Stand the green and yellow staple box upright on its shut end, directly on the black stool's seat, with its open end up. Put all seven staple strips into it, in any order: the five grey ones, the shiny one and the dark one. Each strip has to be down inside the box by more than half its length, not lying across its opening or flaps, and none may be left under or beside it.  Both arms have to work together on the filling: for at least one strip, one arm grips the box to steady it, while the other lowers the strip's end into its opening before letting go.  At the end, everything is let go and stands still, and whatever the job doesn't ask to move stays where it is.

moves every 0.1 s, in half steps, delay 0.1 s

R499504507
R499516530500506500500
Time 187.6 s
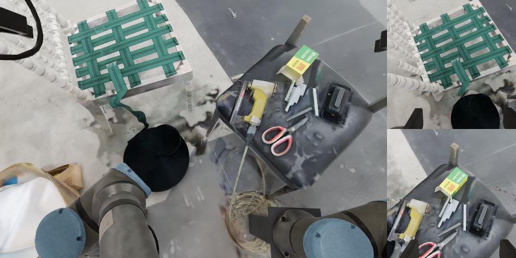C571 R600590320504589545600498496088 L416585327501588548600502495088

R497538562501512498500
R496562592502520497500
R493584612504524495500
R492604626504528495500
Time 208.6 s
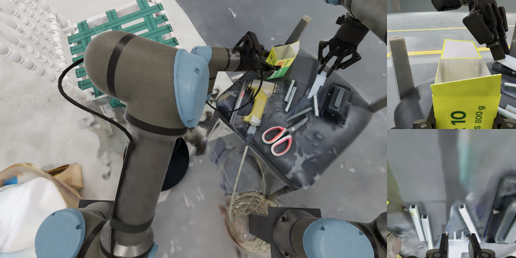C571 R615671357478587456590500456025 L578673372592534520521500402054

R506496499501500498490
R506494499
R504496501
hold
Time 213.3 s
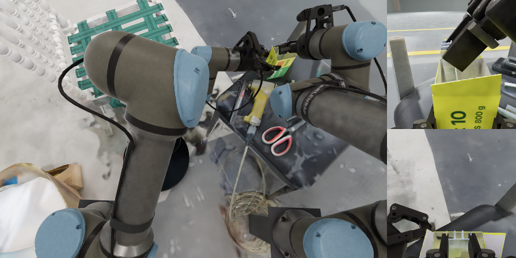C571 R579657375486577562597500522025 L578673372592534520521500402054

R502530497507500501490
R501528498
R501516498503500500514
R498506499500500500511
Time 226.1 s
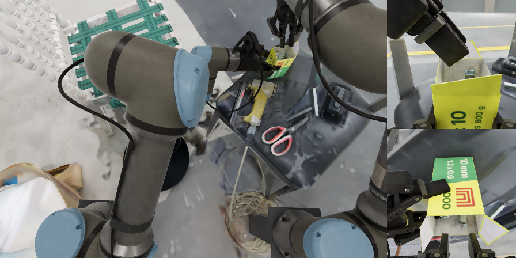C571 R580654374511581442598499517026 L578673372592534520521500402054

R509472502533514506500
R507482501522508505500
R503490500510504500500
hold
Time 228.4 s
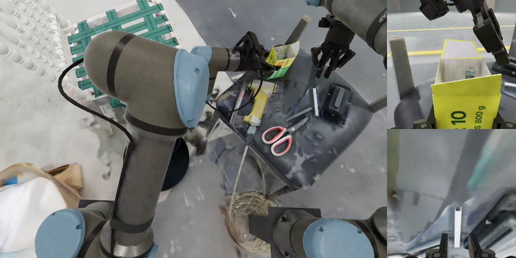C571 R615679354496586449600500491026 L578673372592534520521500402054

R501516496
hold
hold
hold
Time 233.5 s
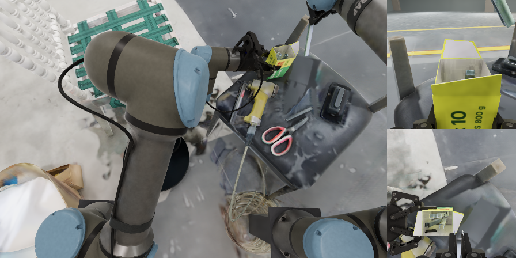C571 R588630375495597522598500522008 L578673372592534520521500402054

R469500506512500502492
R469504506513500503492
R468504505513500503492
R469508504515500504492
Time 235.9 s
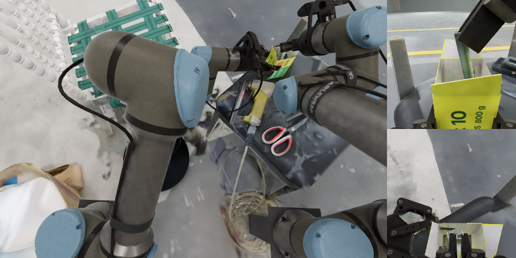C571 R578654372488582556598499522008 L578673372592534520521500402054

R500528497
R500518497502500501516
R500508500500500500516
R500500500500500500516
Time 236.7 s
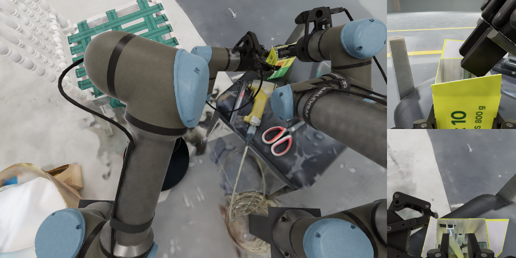C571 R578656371488581557598500522024 L578673372592534520521500402054

R503468492490508500500
R503468490480516499500
R502470488474520500500
R502468488472524500500
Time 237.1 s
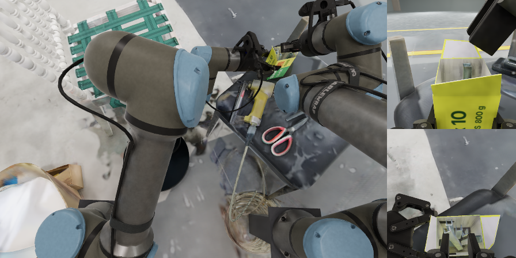C571 R579651369492587549599501513024 L578673372592534520521500402054

R504470488470524499500
R502480494482516501500
R500490497492506501500
hold
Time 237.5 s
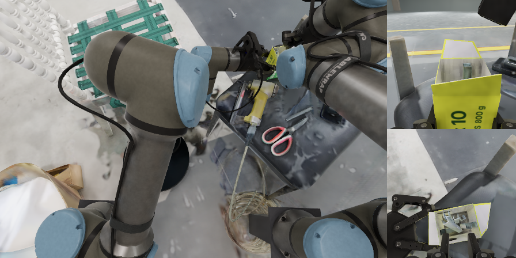C571 R580647368497593538600502503024 L578673372592534520521500402054

hold
hold
hold
R513514493493508502500
R545556472474526513500
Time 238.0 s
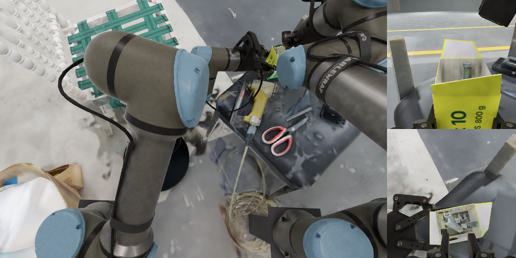C571 R580648367497593537600503502024 L578673372592534520521500402054

R583608441448554527500
R610640403425580543500
R614642376412600550500
R604622366409610553500
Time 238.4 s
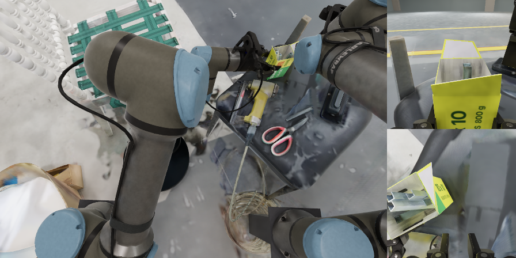C571 R597669352482598501588516455024 L578673372592534520521500402054

R583592377415608550500
R561560403428592542500
R537532440452560528500
R516512474477526513500
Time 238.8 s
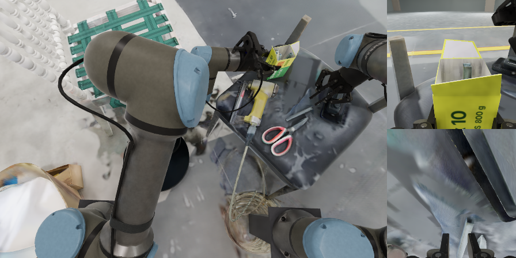C571 R610682334449583477543502410024 L578673372592534520521500402054

R502504494495506503500
hold
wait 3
R495510496
R489520494
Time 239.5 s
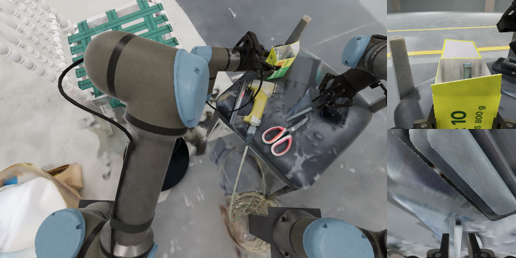C571 R610683333448582477541500409024 L578673372592534520521500402054

R485526493
R487526494
R492516497
R495512496
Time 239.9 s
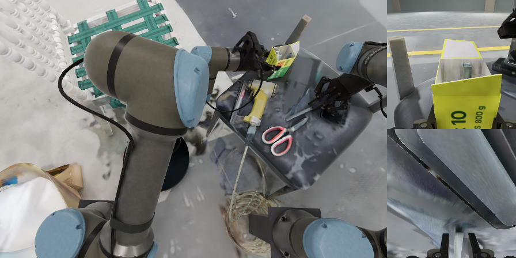C571 R608687332447582477541500409024 L578673372592534520521500402054

R494512498
R496510499498500499476
R497506500498500499476
R500500500500500500477
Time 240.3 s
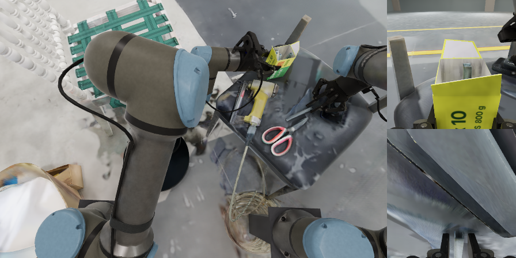C571 R607689332448582476541500409008 L578673372592534520521500402054

R498500499500500500492
R498490499500500500492
R500482500500498500492
R498474503500490500492
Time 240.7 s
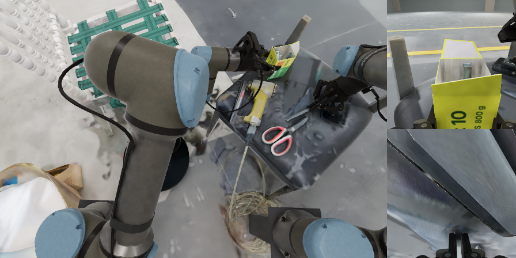C571 R607688331448582476541500409008 L578673372592534520521500402054

R497474508502482501492
R495474509503474500492
R494474511503470500492
R491474511503468500492
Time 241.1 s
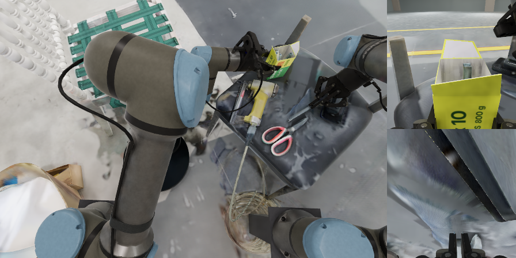C571 R607683332452582470554500416008 L578673372592534520521500402054

R493476512503466500492
R495486506502478501492
R498494503500490500492
hold
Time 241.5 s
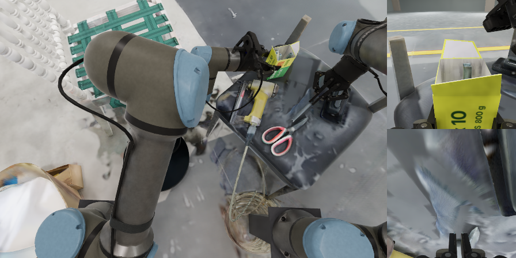C571 R606680334456582464566501424008 L578673372592534520521500402054

hold
hold
R497494510510492497492
R486474543529470492492
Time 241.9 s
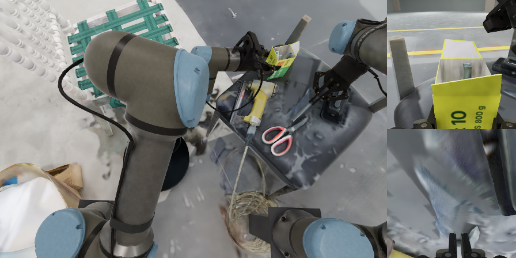C571 R606680334457583464566501425008 L578673372592534520521500402054

R469442585558440485492
R443402623580414477492
R421364642595400471492
R403334642596400466492
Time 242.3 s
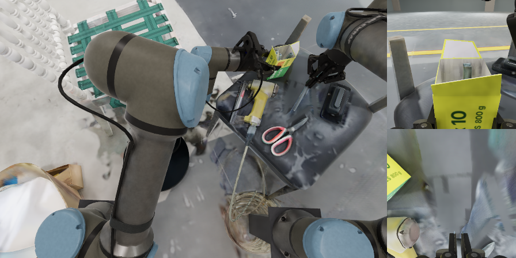C571 R597665353480597490593516467008 L578673372592534520521500402054

R397322623589410468492
R407338592572430473492
R435386553548454482492
R468446521522480492492
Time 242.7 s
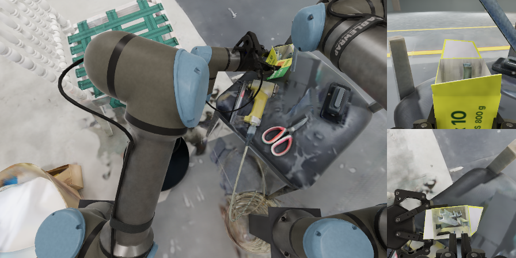C571 R580637372493595531598501519008 L578673372592534520521500402054

R492486504506494499492
hold
hold
hold
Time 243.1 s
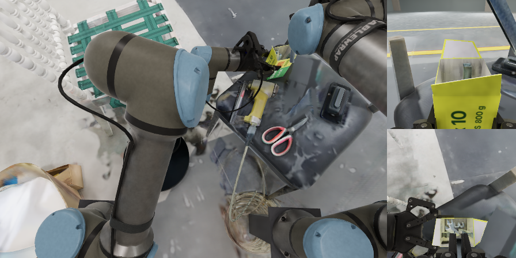C571 R579635373492594533598500522008 L578673372592534520521500402054

hold
R503498512513500503492
R504496524525500504492
R505496529537500509492
R506496528539500508492
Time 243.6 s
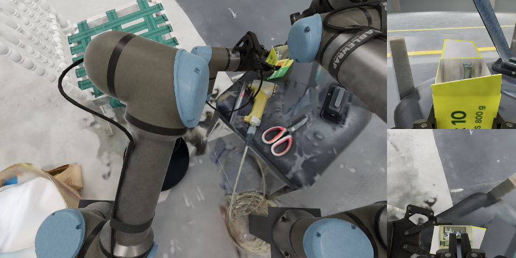C571 R580635376490589545598500522008 L578673372592534520521500402054

R506510512532500508492
R504520498522500505492
R503530490510500503492
R502530488509500502492
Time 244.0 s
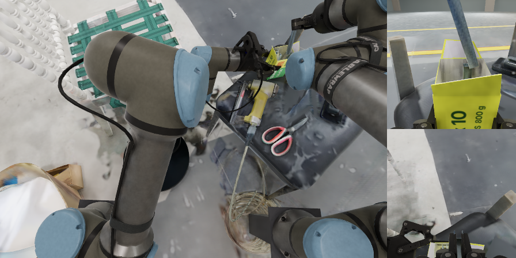C571 R581637377487580559598500522008 L578673372592534520521500402054

R502532491507500501492
R500532490507500501492
R501532493506500502492
R500532490506500502492
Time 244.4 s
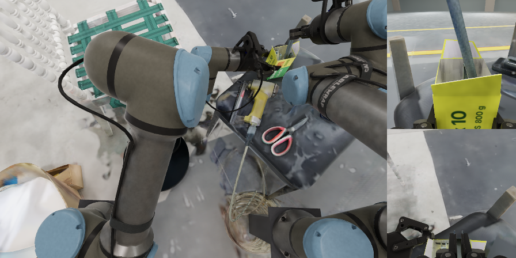C571 R581642375486577562598500522008 L578673372592534520521500402054

R501532493506500502492
R501534493506500502492
R499534494
R501534493504500501492
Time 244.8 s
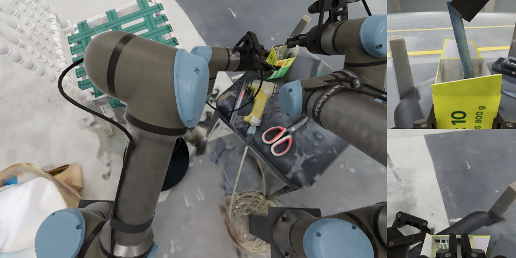C571 R581648374485574565598500522008 L578673372592534520521500402054

R502532494
R502532494504500501492
R500530497
R500530497504500501492
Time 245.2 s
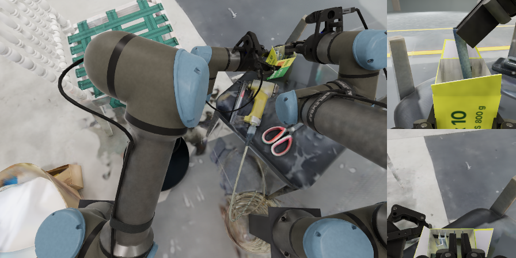C571 R581654373485572567598500522008 L578673372592534520521500402054

R501518498503500500516
R500510497502500501516
R498502499500500500516
R498502499500500500507
